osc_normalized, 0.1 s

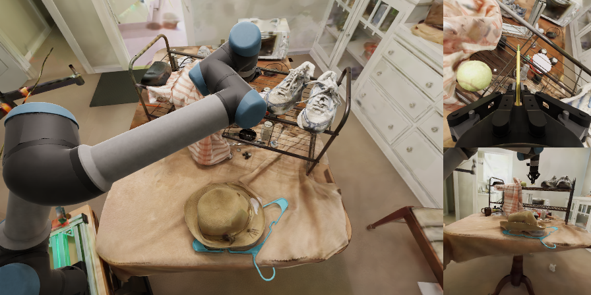R 832 247 374, 32 42 -85, 94 -25 23, 7. Camera 456 -267 849, 29 51 -81, 87 -49 -1

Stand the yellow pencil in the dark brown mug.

[-0.001, -0.003, 0.003, 0.000, 0.000, 0.000, 1.00]
